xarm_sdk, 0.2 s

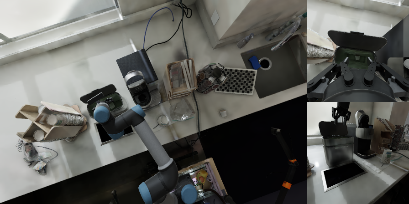R 771 305 318, 37 8 -93, 21 -98 0, 62. Camera 534 61 1531, 11 -4 -99, -35 -93 0
arm.set_servo_cartesian([771.4, 305.4, 318.5, -179.8, -22.3, 12.0])
arm.set_gripper_position(615)

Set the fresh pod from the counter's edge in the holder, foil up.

arm.set_servo_cartesian([770.9, 304.6, 318.9, -179.6, -22.1, 11.9])
arm.set_gripper_position(623)
